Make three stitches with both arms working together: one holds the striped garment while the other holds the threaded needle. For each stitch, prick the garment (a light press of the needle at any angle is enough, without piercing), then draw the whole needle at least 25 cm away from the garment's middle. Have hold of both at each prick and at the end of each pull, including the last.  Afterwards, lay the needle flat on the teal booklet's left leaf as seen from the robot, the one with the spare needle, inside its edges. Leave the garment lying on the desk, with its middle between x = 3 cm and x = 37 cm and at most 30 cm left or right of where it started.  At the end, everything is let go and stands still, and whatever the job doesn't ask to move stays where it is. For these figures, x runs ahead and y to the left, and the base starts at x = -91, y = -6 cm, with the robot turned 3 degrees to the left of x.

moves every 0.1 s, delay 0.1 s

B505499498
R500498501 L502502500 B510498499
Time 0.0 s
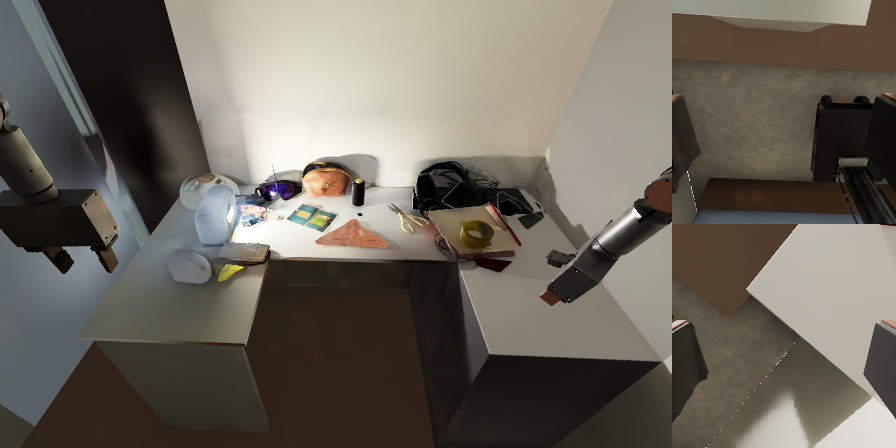C540 R617633353503597525576481562072e659615300 L390611345500600501600500503072e344591314 E500539

R500498501 L502502500 B514497499
B517496500
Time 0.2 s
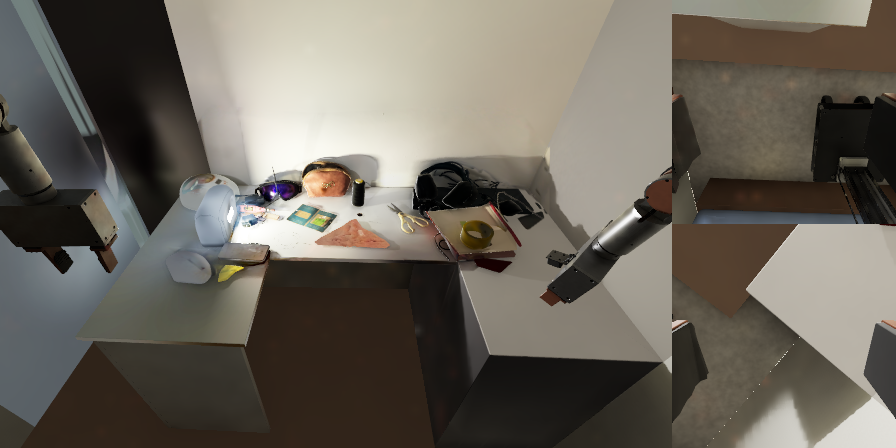C540 R617633353503597525576481562072e659615300 L390611345500600501600500503072e344591313 E500539

B518496500
B519496500
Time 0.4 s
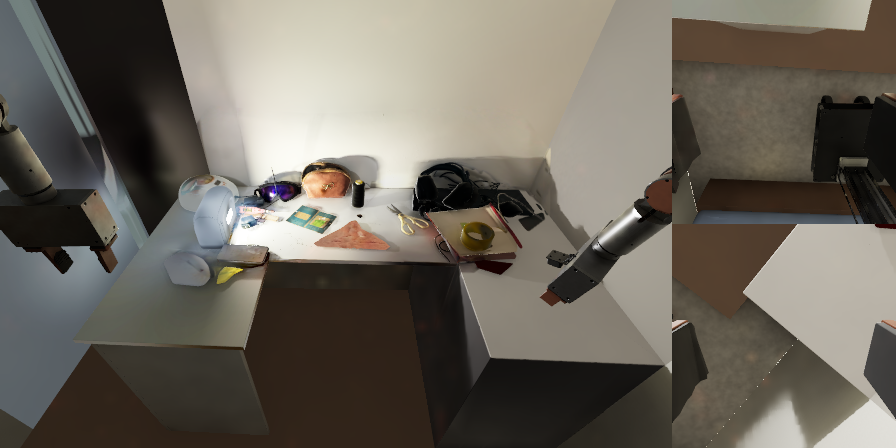C540 R617633353503597525576481562072e659615300 L390611345500600501600500503072e344591313 E500539

B519495500
B519495500
